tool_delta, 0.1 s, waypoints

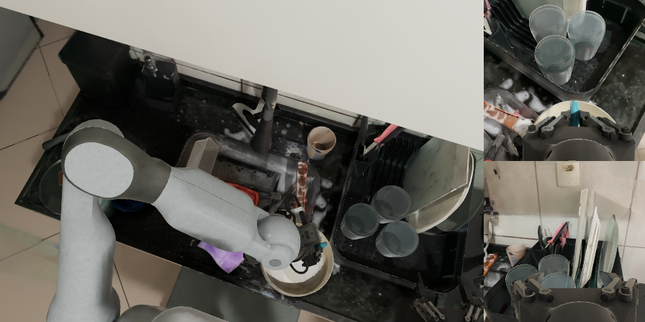R 445 910 86, 8 34 94, 100 0 -8, 89. L 197 987 167, 50 86 14, 27 0 -96, 14. Camera 1164, 0 93 37, 100 0 0

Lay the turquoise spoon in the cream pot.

R500500500500500500501 L498500504500500500486
